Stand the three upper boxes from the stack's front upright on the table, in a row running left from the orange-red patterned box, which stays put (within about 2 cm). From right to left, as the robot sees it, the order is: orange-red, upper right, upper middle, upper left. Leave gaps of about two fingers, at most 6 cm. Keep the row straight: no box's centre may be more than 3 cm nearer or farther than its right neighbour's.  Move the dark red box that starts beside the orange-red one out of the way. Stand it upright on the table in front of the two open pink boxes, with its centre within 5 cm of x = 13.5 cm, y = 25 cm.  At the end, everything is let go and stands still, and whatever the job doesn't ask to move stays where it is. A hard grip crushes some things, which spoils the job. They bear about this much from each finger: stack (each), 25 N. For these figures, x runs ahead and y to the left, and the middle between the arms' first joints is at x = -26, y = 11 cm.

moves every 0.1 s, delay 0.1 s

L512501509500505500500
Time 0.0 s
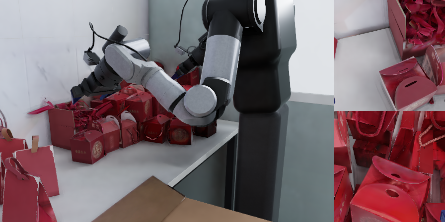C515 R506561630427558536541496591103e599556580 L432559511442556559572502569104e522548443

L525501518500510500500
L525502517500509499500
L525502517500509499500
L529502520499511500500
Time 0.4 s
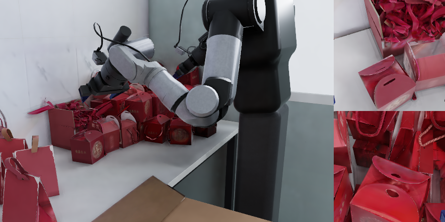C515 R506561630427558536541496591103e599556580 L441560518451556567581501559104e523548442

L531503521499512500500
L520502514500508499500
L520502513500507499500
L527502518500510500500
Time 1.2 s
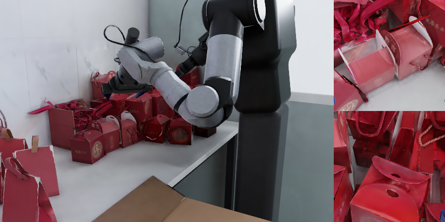C515 R506561630427558536541496591103e599556580 L460561531470557576593500536104e525548442

L531501522500512500500
L521500514500508500500
L520500514500508500500
L527502519500510500500
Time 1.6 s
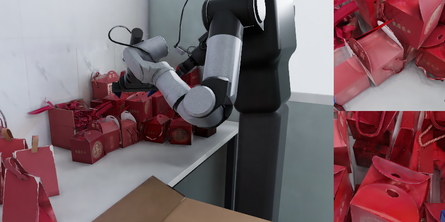C515 R506561630427558536541496591103e599556580 L471562539482558580598500522104e524549443

L531501522500512500500
L520500514500508500500
L520500514500508500500
L527501519499510500500
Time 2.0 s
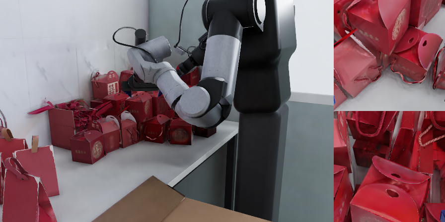C515 R506561630427558536541496591103e599556580 L480562545491558581599500510104e522549445

L531501522500512500500
L520500514500508500500
L520501514500508499500
L525502518500510500500
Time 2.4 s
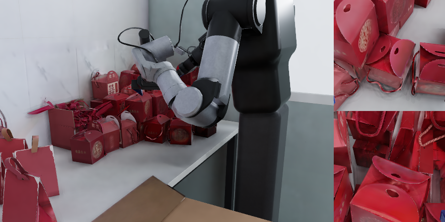C515 R506561630427558536541496591103e599556580 L491563553504558581600500495104e519550449

L527502518499510500500
L520501514499508500500
L516500512500506500500
L514501510500505500500
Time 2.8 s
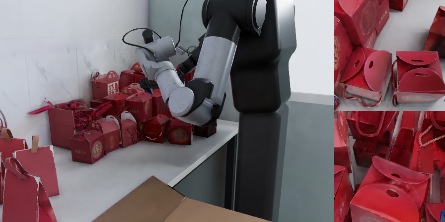C515 R506561630427558536541496591103e599556580 L500563559514558580599500483104e517551454

L512501508500505500500
L509501507500504500500
L508501506500503500500
L507501504499503500500
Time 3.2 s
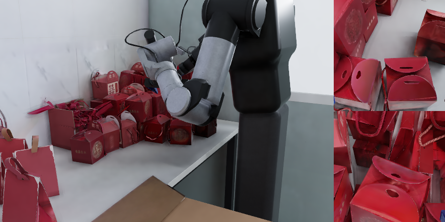C515 R506561630427558536541496591103e599556580 L505563562518558579598500478104e516551456

L506501503
L505500504500502500500
L505500504
L506500504500502500500
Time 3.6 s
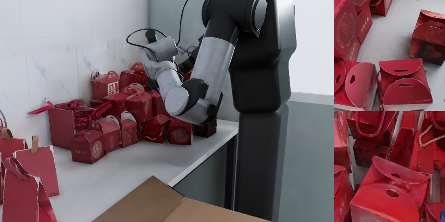C515 R506561630427558536541496591103e599556580 L506563563520559578597500475104e515551458

L504500503
hold
hold
hold
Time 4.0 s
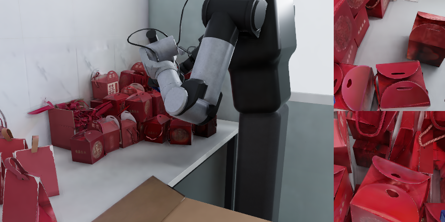C515 R506561630427558536541496591103e599556580 L508563564521559578597500474104e516552458

hold
L504515500498498500500
L508530501496496501500
L509521500497498500500
L508519500497497499500
L507524501497496500500
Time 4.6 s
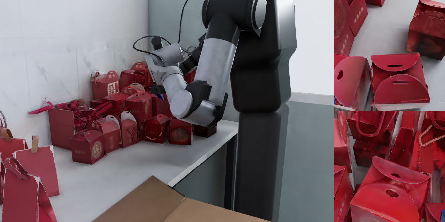C515 R506561630427558536541496591103e599556580 L509573564516563576598500479104e521553458

L510525501497497500500
L507518501498497500500
L506514500498498499500
L504513500498498500500
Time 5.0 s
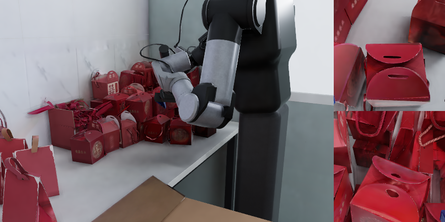C515 R506561630427558536541496591103e599556580 L512581565513566574598500483104e526555458

L504511500
L504509500499499499500
L502507500e498499497
L502506500499499500500e497499496
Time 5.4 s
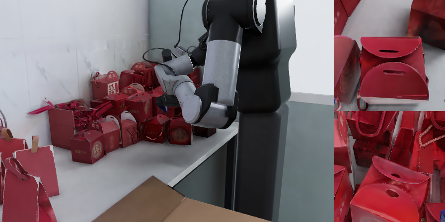C515 R506561630427558536541496591103e599556580 L513585565512567573599499485104e528555457

L501506500
L502506501499499500500
L501506500
L502503500
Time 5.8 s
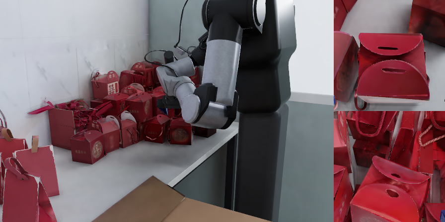C515 R506561630427558536541496591103e599556580 L514587565511568572599499486104e528555457

hold
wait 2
L502510505495499501495
L504519510490499502495
L506520517494501501500
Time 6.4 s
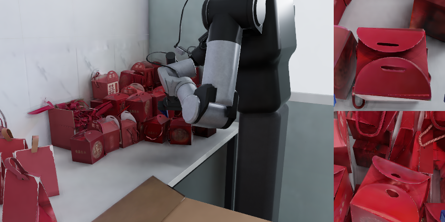C515 R506561630427558536541496591103e599556580 L515592567509574567599500488100e528556461

L504522521e491500514
L503519516e489498507
L502515510
L502516512
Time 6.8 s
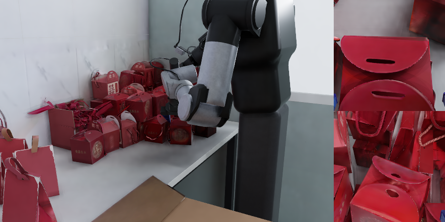C515 R506561630427558536541496591103e599556580 L516599573509574566599500487099e525556467

L503518516
L503515514e490498509
L502512510e486497506
L500507505500500500492
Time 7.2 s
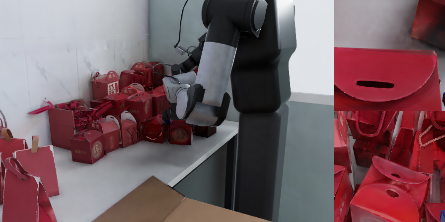C515 R506561630427558536541496591103e599556580 L518605579509574566599500487099e524556470

L500502501500500500492
L500500500500500500485
L500500500500500500489e488496498
L499500500500500500494e486496498
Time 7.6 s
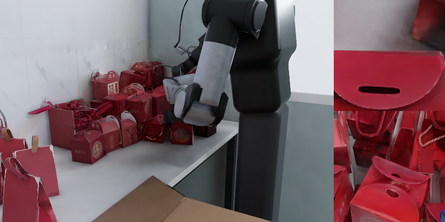C515 R506561630427558536541496591103e599556580 L518606580509574567599499488087e522556470

L500500499500501500494
L500492499500500500495
L499484499500499500505
L498470498
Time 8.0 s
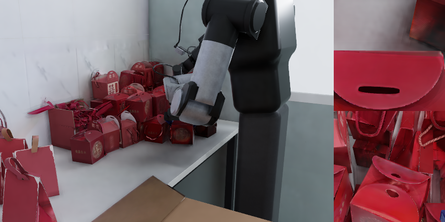C515 R506561630427558536541496591103e599556580 L518604579509575566599499487087e520555470

L497460496e479492500
L498473499e482493500
L499491501
L500499500
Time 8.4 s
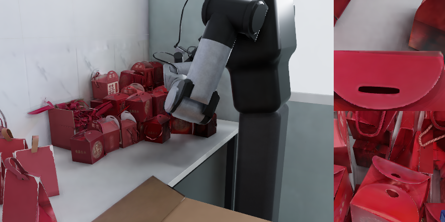C515 R506561630427558536541496591103e599556580 L517594578509574567599500487087e516553470

hold
hold
hold
hold
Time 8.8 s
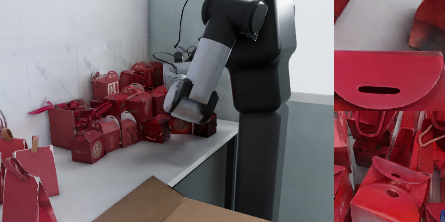C515 R506561630427558536541496591103e599556580 L517594578509574566599500487087e515553470

hold
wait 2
L501488489500493500500
L502476477500487500500
L499473472500484500500
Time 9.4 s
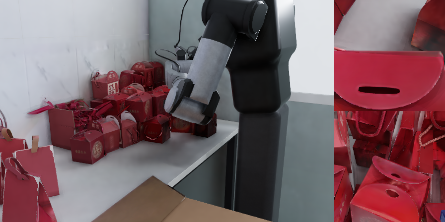C515 R506561630427558536541496591103e599556580 L517589573502574567600500497087e518554467

L493474471500482500500
L486479473500482500500
L480483476501482500500
L485491484501488500500
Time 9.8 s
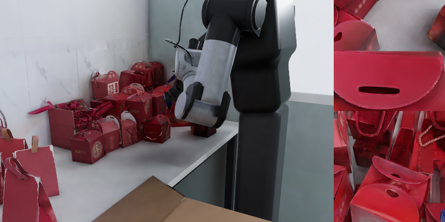C515 R506561630427558536541496591103e599556580 L511580562484574565597500524087e524555462

L483496486500489499500
L472498482499485499500e499498493
L476498485500487500500e498498494
L475502486500488501500
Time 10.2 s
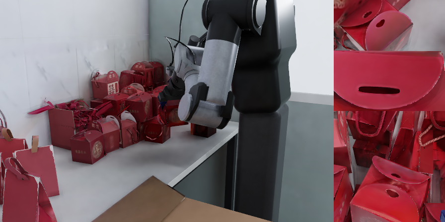C515 R506561630427558536541496591103e599556580 L504578557475574562592499539087e525555459

L470505485499487500500
L469506486499487500500
L469508487499487500500
L468511487500486500500
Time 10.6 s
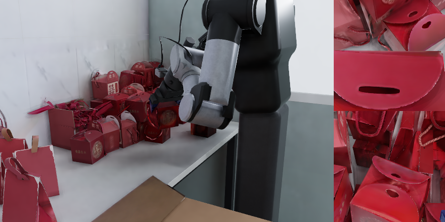C515 R506561630427558536541496591103e599556580 L491580551463574555583499556087e526555458

L467512487500486500500
L469515489499487500500
L468516490499486500500
L469517490499486500500
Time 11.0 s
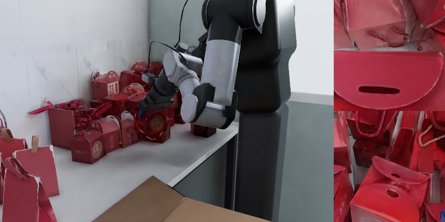C515 R506561630427558536541496591103e599556580 L480585547453574548571499570087e527555458

L471520492500488500500
L474525493500489500500e496499502
L476527492499489500500e494499502
L483529495499492500500
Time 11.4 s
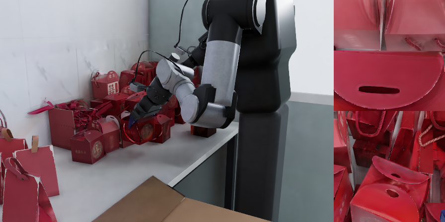C515 R506561630427558536541496591103e599556580 L467595544445574538556499583087e528556460

L488532497499495500500
L495529497499497499500
L499522496
L500512498499499500514e495498497
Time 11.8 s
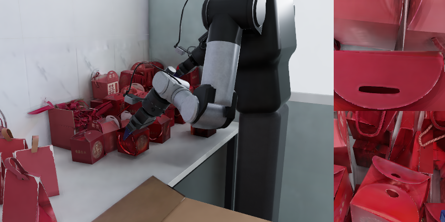C515 R506561630427558536541496591103e599556580 L464605544443574536552499585087e527556461

L500505498499500500510e492497496
L499501499499501500505
hold
L501491498
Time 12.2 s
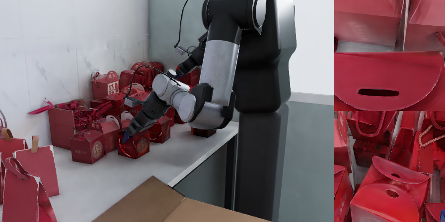C515 R506561630427558536541496591103e599556580 L464606544443574536552499585097e526555460

L502481497
L504468497501500502500
L507461494
L509463493501500502506
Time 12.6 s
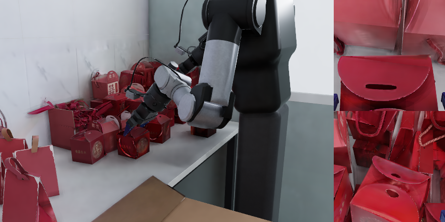C515 R506561630427558536541496591103e599556580 L466596543443574535552500585097e525555459

L509467494502500502506
L505483495
L500496498
L499501497
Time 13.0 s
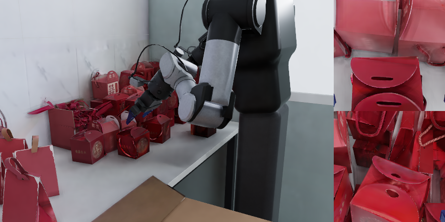C515 R506561630427558536541496591103e599556580 L469586542441572537553499585102e526555458

L499501497
L499501497
L499501498
hold
hold
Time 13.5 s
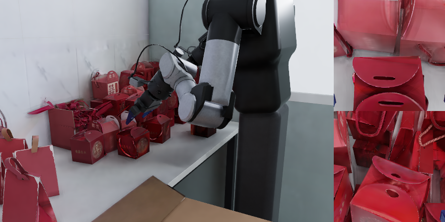C515 R506561630427558536541496591103e599556580 L468586541441572537552499585102e525555460

hold
L503500514
L507499529
L508498529
L507493526500500501500
L507488530e484497529
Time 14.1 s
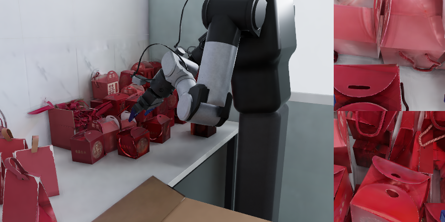C515 R506561630427558536541496591103e599556580 L470585551440572535551500586102e524556470

L509485535e480494531
L508478538
L510472543
L510469546501500501500
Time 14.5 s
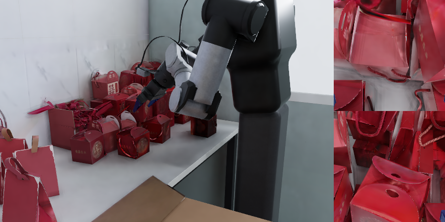C515 R506561630427558536541496591103e599556580 L474578564441572536551500586102e519553483

L510469545e481478547
L511473541e479475541
L510474537
L508486521
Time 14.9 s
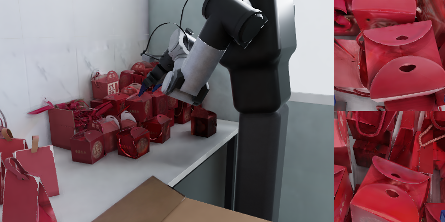C515 R506561630427558536541496591103e599556580 L479565583440572536551500586102e514546502

L502496507
hold
Le496498498
Le496498498
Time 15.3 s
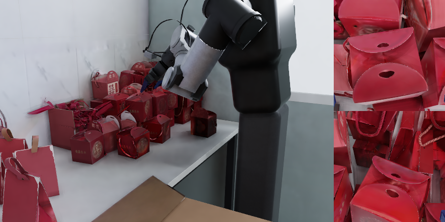C515 R506561630427558536541496591103e599556580 L479564584440572536551500586102e514544506

hold
hold
hold
hold
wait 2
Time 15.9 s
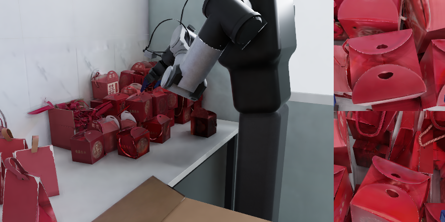C515 R506561630427558536541496591103e599556580 L479564585440571536551500586102e513543506

hold
Re500500500 Le495499498
L496502501498497497500
L491503503496495493500
Re500500500 L493501503498497495500e485485508
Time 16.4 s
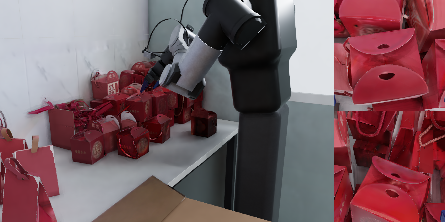C515 R506561630427558536541496591103e599556580 L478565585443575532549500587102e511540508

L491502503498496494500e483483508
L488505504495494491500
Re500500500 L491502503497495494500e490484510
L493504502497496495500
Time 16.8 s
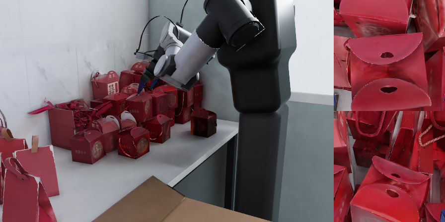C515 R506561630427558536541496591103e599556580 L475567587449582525543499590102e507534513

L489508503496495493500
L487515506498496494500
L487521506e487491497
L491519504e484491493
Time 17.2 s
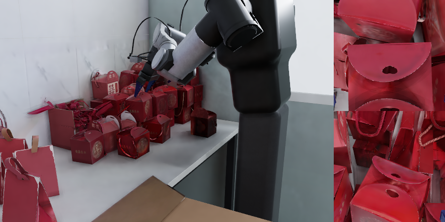C515 R506561630427558536541496591103e599556580 L471573589454586520539499592102e504530515

L489512501
L492512502
L491514501
L491514499e488493494
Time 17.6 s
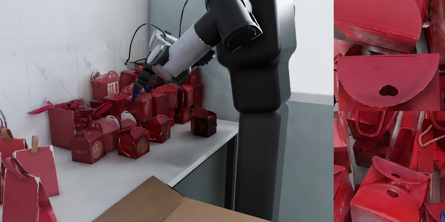C515 R506561630427558536541496591103e599556580 L467577590453586520539500592102e501528514

L492512499e486490494
L493504500500501502492
L499501501500500501492
L500500501501500500485
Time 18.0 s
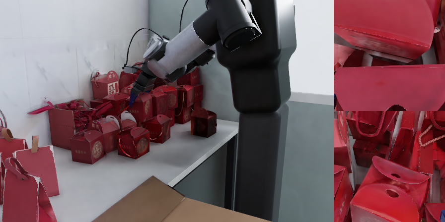C515 R506561630427558536541496591103e599556580 L465581589453586520539500592098e498526512

L500500501501500500486e491491498
L500500500500500500491e489488498
L499499500499500501495
L500494500500499500495
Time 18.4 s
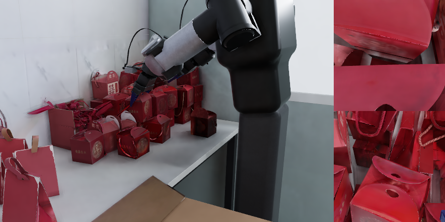C515 R506561630427558536541496591103e599556580 L465581590452586520539501592087e495523512

L502488499501500499495
L505476499501500499505e486481498
L508468497e484475499
L504478499
